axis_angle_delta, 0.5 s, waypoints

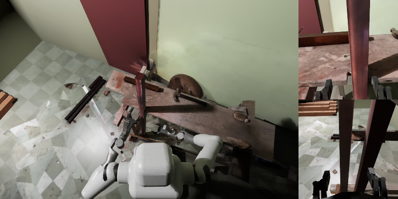R 333 -7 -121, 35 91 -23, 93 -36 1, 69. L 398 153 83, 92 -37 -15, -38 -93 1, 71. Camera 64 20 1174, 40 1 -92, 0 -100 -1

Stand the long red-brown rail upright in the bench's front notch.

right position: 0.0 0.0 0.0
left position: -1.1 0.8 0.3; rotation: 0.01 -0.23 -0.97 0.3; gripper: 7.2
